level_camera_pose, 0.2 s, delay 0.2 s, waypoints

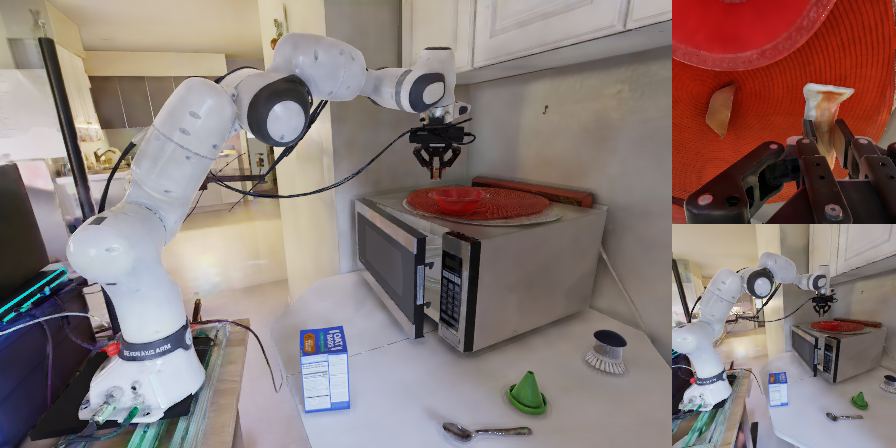R 295 151 990, 12 93 34, -93 -1 36, 19. Camera 551, -1 28 96, 100 5 0
R574538497512593534407499536019

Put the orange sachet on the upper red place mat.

R574553500515593533410499543000
